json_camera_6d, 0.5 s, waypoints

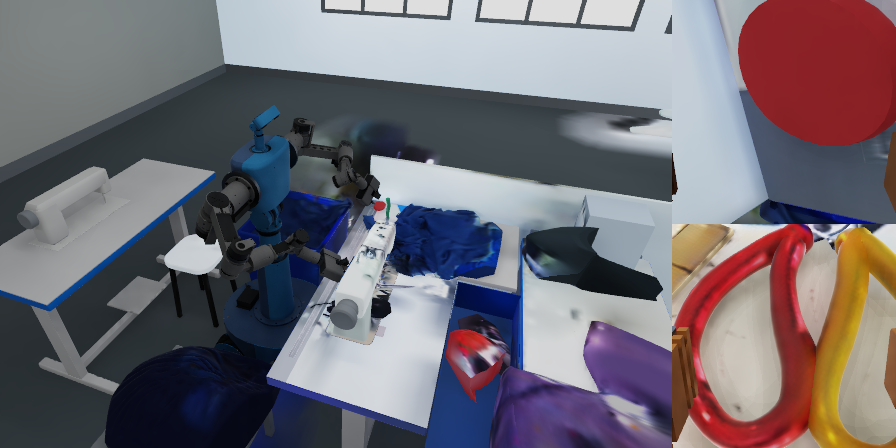R 69 208 1793, 83 42 37, 10 54 -84, 42. L 202 -131 2243, 43 32 84, -47 88 -9, 46. Camera 1241, 0 -83 -56
{"right": {"position": [0.069, 0.208, 1.793], "rotation": [0.545, -0.734, -0.405, 0.100, 0.537, -0.838], "gripper": 0.042}, "left": {"position": [0.202, -0.131, 2.243], "rotation": [0.766, 0.359, -0.533, -0.473, 0.876, -0.090], "gripper": 0.046}}

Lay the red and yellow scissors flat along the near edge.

{"right": {"position": [0.075, 0.217, 1.791], "rotation": [0.560, -0.705, -0.435, 0.040, 0.548, -0.836], "gripper": 0.040}, "left": {"position": [0.198, -0.137, 2.234], "rotation": [0.763, 0.368, -0.531, -0.485, 0.870, -0.094], "gripper": 0.047}}
